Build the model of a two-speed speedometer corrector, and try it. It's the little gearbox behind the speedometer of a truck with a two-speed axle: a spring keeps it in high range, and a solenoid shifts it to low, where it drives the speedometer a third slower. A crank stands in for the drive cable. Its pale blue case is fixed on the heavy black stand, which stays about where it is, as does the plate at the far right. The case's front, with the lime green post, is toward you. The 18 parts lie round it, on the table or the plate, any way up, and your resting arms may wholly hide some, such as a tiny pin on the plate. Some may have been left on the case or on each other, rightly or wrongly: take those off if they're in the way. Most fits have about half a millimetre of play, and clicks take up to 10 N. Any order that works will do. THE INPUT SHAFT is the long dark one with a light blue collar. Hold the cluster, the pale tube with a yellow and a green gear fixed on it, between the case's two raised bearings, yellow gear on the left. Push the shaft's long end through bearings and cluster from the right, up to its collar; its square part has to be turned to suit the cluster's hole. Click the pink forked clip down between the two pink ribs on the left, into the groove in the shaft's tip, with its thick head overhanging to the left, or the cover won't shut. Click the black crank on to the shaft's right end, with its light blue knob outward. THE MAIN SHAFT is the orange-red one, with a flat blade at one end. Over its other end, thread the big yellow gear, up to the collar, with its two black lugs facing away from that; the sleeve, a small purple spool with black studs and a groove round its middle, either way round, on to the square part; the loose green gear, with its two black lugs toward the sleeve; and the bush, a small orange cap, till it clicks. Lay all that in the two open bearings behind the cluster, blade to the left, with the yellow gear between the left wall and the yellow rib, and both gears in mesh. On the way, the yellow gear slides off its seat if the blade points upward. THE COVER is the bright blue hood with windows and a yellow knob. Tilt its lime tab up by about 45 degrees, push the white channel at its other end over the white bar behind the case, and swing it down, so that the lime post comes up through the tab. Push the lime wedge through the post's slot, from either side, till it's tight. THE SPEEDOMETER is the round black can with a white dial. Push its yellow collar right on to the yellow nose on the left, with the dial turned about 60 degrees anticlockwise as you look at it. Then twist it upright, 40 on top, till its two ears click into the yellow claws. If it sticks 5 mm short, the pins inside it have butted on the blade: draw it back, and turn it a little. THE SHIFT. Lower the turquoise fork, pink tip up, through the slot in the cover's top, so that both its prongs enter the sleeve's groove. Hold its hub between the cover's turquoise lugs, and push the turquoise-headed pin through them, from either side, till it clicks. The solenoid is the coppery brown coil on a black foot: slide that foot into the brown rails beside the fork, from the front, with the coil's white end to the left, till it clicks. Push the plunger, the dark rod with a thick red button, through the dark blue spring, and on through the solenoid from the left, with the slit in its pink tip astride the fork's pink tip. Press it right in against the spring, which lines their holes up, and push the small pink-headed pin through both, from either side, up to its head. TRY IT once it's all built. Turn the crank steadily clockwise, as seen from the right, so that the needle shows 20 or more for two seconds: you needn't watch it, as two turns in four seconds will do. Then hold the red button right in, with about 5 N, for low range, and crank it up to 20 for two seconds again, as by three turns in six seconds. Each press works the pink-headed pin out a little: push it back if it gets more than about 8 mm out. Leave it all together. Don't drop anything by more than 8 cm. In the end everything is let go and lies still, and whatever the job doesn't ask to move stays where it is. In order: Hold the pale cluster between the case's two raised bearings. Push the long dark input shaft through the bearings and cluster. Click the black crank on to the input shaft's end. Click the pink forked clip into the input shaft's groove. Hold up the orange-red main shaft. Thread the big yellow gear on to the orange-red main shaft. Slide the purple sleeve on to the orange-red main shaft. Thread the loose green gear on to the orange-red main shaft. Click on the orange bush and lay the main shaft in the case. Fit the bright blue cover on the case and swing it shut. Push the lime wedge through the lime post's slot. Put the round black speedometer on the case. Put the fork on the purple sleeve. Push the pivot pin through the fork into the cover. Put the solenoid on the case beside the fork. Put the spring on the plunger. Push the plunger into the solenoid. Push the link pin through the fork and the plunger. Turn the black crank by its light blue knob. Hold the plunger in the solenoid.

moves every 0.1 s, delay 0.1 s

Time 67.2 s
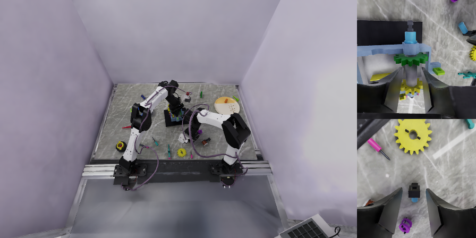C557 R521722351471588462418498558046 L501707398554583485515473405036

hold
hold
R500500501500500500460
R500500501500500500460
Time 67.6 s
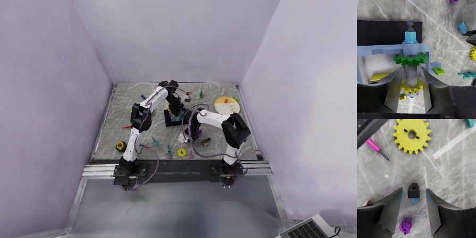C557 R521722351471588462419499559036 L501707398554583485515473405036

R500500501500500500465
R500500500500500500482
R500500500500500500481
R500500500500500500481
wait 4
R500487500 L498489502
R500475500 L496477504
